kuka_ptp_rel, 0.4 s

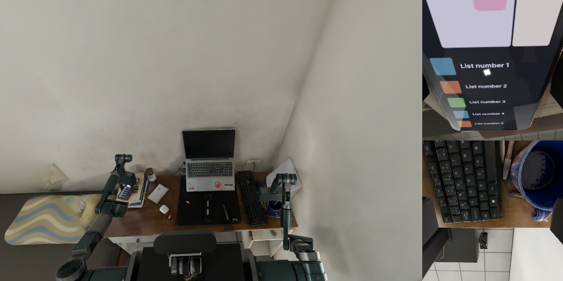R joints -71 73 101 -113 18 134 -3, 425 -417 155, 1 1 -100, 0 -100 -1, 80. L joints -147 -82 108 -31 -16 98 14, 603 528 88, -20 6 -98, -27 -96 0, 80. Camera -105 -67 1266, 70 -1 -71, -3 -100 -2

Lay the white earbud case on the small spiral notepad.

L: PTP_REL {A1 4.84, A2 -0.39, A3 -2.81, A4 -15.08, A5 1.42, A6 9.06, A7 -8.72}
